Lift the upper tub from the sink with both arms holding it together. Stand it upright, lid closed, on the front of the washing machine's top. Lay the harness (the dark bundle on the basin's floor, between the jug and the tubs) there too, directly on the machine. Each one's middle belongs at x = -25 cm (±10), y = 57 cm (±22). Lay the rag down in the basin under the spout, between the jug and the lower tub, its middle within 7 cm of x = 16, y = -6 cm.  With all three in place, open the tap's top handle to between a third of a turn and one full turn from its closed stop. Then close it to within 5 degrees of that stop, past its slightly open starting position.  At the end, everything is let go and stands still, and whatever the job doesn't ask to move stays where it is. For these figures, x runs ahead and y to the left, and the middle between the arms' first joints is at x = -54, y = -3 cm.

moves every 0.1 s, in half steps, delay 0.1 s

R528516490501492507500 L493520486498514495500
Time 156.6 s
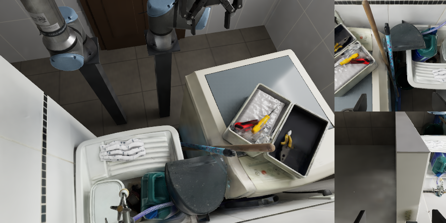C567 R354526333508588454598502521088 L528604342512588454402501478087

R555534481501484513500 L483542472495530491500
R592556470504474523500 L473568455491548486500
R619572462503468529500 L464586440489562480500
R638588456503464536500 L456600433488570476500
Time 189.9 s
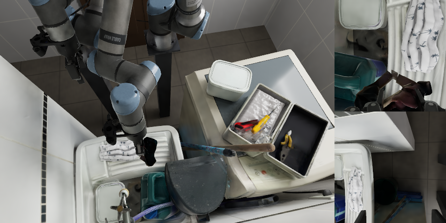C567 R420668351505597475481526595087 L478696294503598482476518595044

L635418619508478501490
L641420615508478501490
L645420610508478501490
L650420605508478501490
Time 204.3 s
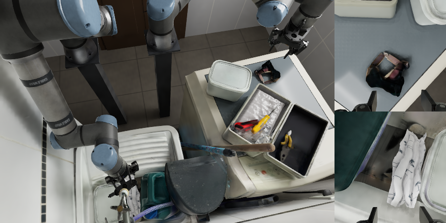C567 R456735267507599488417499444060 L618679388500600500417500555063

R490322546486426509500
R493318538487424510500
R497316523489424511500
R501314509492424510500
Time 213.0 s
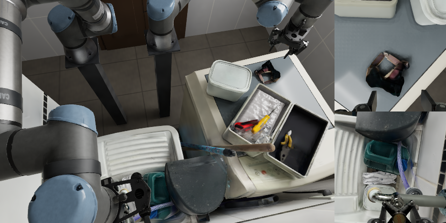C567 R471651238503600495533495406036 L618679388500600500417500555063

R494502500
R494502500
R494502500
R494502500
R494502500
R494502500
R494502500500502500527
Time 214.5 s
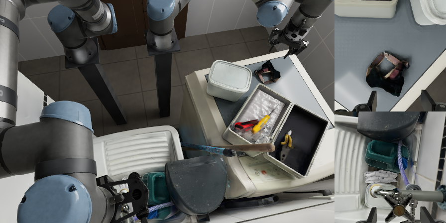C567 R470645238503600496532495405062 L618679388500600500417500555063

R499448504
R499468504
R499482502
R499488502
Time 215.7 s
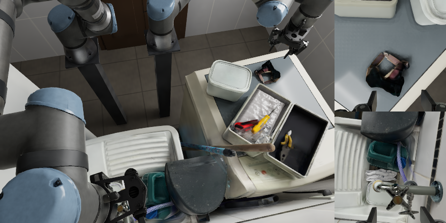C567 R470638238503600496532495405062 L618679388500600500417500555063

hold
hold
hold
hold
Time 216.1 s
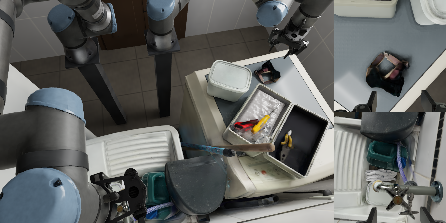C567 R470638238503600495532495405062 L618679388500600500417500555063

hold
hold
hold
hold
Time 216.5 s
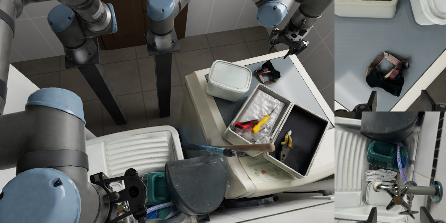C567 R470638238503600495532495405062 L618679388500600500417500555063

done
